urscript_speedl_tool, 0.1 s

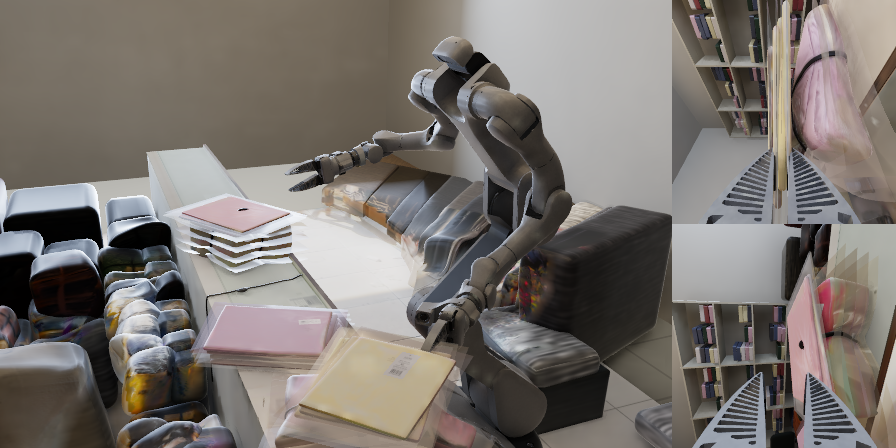R -158 686 2322, -85 19 -50, 17 98 9, 53. L 200 793 1325, -50 3 -87, 1 100 2, 16. Camera 918, 0 34 94, 100 0 0

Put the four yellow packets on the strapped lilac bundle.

speedl(in_tool([0.000, 0.000, 0.000, 0.00, 0.00, 0.00]), a=5) # right
rq_move(138) # right
speedl(in_tool([-0.001, -0.017, 0.003, 0.00, 0.00, 0.00]), a=5) # left
rq_move(255) # left
